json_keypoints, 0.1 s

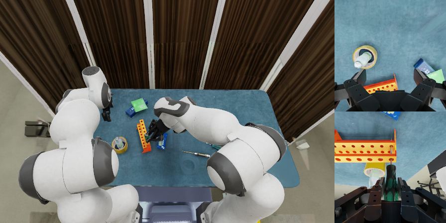R 368 119 170, -22 66 -72, -95 -31 1, 23. L 479 335 232, 0 0 -100, 100 5 0, 85. Camera -91 20 1133, 55 0 -84, 1 -100 1
{"right": {"points": [394.3, 40.7, 256.7, 388.8, 125.9, 169.7, 347.6, 112.6, 170.0]}, "left": {"points": [479.1, 335.4, 351.7, 531.5, 337.7, 231.7, 426.6, 332.3, 231.8]}}

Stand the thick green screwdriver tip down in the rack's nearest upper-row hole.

{"right": {"points": [395.5, 41.7, 247.8, 378.9, 123.4, 160.9, 359.8, 117.2, 161.1]}, "left": {"points": [479.3, 335.4, 351.7, 531.4, 337.8, 231.6, 426.8, 332.2, 231.8]}}
